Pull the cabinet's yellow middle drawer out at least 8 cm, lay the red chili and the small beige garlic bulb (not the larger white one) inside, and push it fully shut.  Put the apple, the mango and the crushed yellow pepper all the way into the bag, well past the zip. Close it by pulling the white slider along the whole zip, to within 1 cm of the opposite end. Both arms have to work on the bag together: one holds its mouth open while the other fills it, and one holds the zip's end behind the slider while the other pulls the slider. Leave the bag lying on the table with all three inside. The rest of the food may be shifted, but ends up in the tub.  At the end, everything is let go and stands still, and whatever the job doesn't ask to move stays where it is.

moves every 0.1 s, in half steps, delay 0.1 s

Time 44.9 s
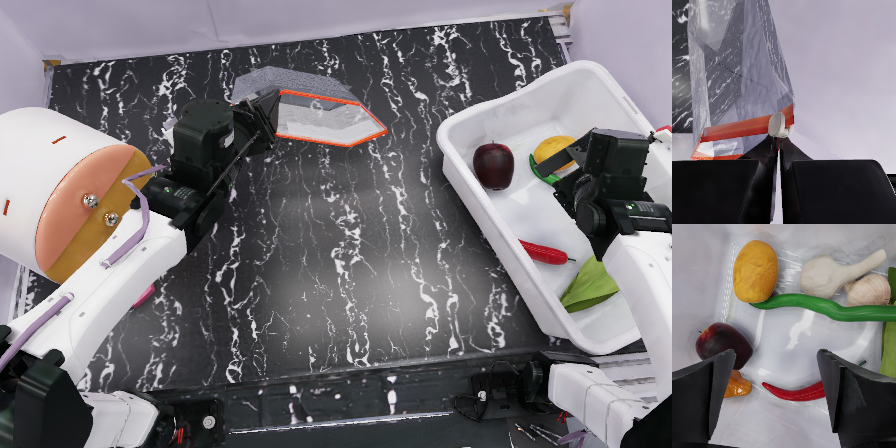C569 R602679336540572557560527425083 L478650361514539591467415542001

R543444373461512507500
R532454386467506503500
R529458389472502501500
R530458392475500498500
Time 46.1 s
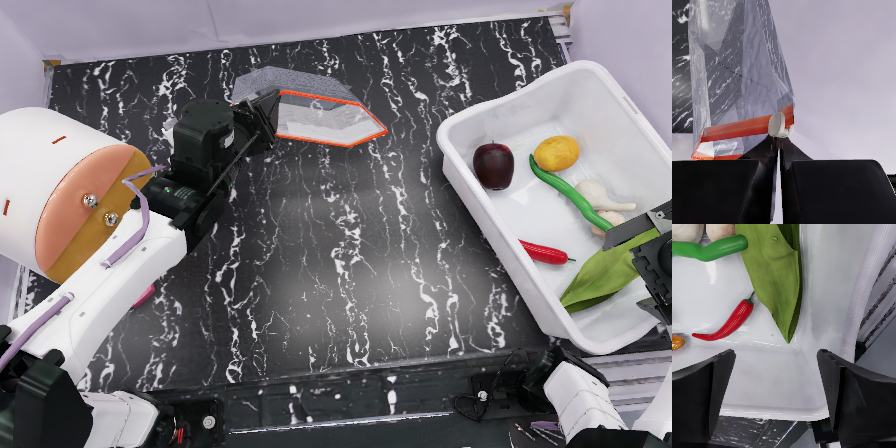C569 R612672297528594522543508410083 L478651361514539591467415542001

R524472449492496487500
R520472456495494485500
R518472468495492483500
R519472471497492484500
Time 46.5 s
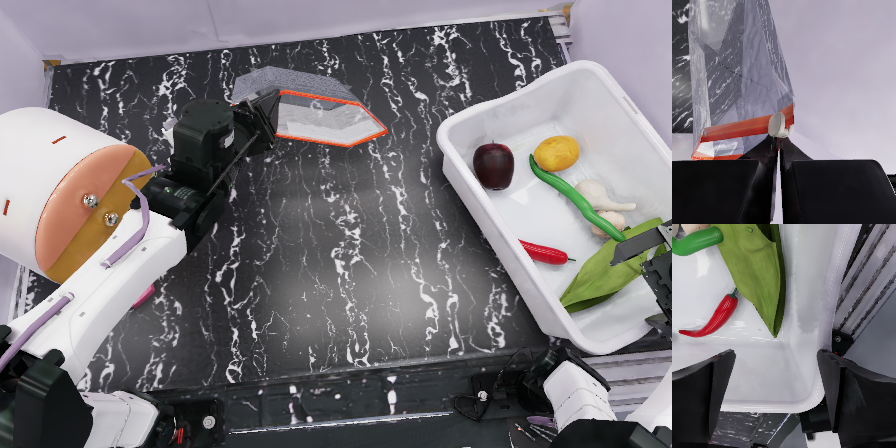C569 R614671291526595518542506409083 L478651361514539591467415542001

R519472471495494483500
R522472468495496483500
R520472467495496483500
R522472469495496483500
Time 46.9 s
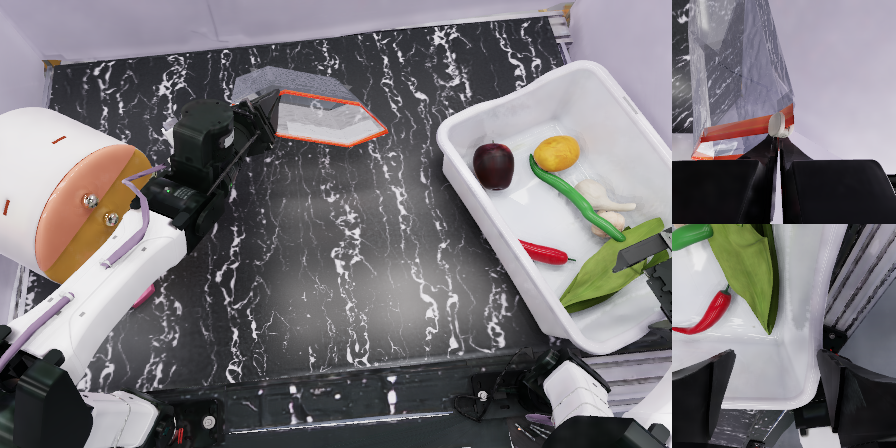C569 R614671289524596517542505410083 L478651361514539591467415542001

R519472475498496482500
R517472481498494482500
R516472485500494483500
R516472485500496483500
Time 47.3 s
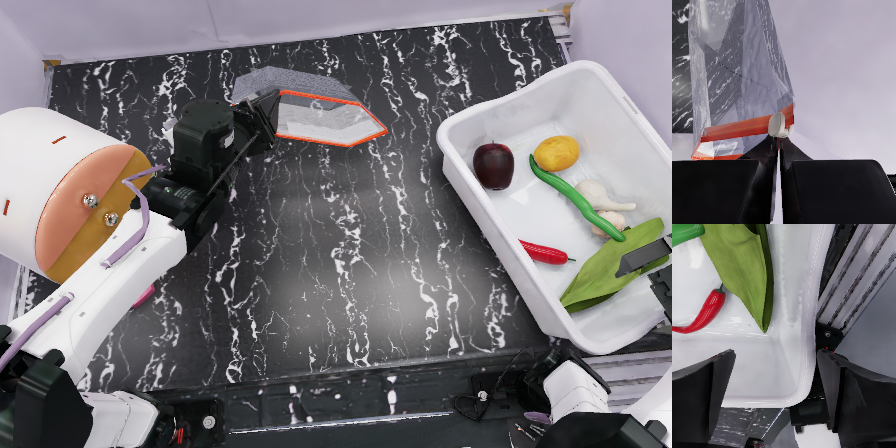C569 R615671287524596516542504410083 L478651361514539591467415542001

R518472485500496481500
R518472485499496480500
R517476487498496482500
R513486488496498488500
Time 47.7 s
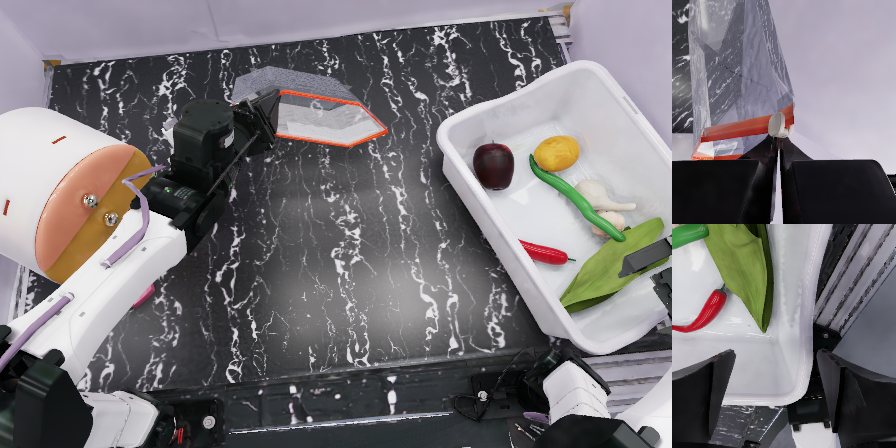C569 R615669287527595518544504410083 L478651361514539591467415542001

R510496491496500494500
R505502493
R503502497
hold
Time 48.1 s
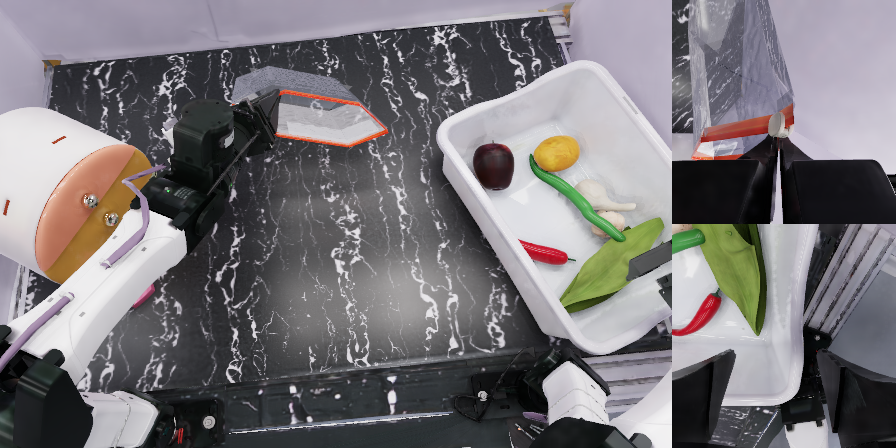C569 R617667285531594517545501411083 L478651361514539591467415542001

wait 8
R499528504
R498552506
R497570508
R499566510
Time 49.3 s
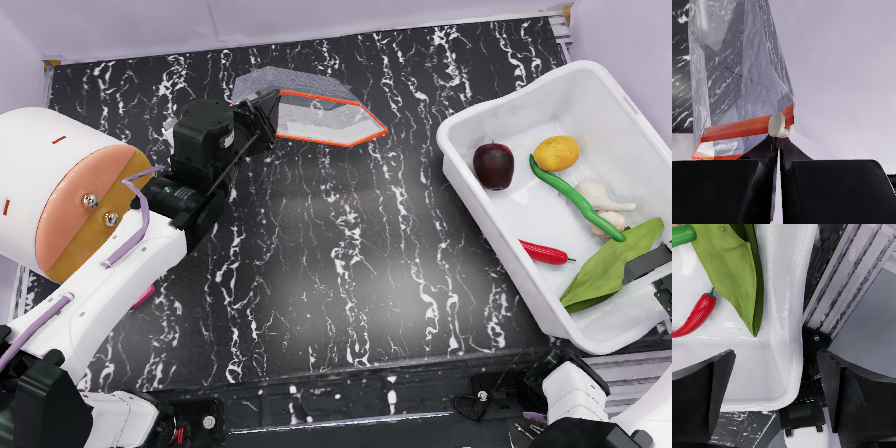C569 R616672284529595514545500411083 L478651361514539591467415542001

R505550517506500494500
R508528520507500492500
R507522522507500492500
R505520521507502492500
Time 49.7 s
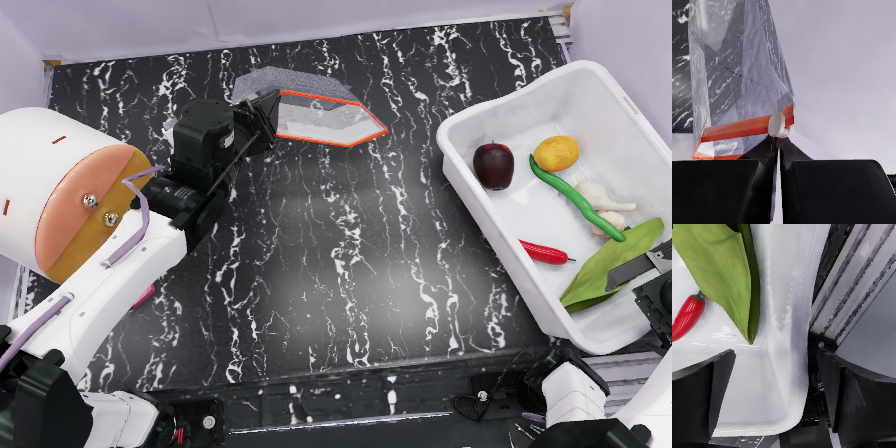C569 R616680285528595514545500411083 L478651361514539591467415542001

R503526516505502493500
R500520517504502495500
R503512522504502495500
R503506520504502495500
